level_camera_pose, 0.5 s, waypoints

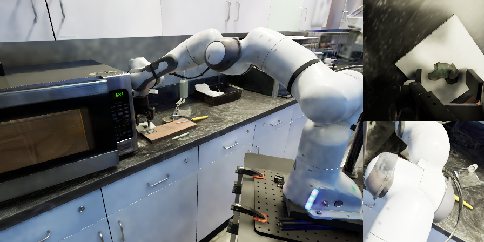R -208 476 1016, 2 100 0, 98 -2 -22, 62. Camera 496, 0 41 91, 100 1 0
R448619504502600500598498478062

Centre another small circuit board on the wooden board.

R448619504501600500598499478000
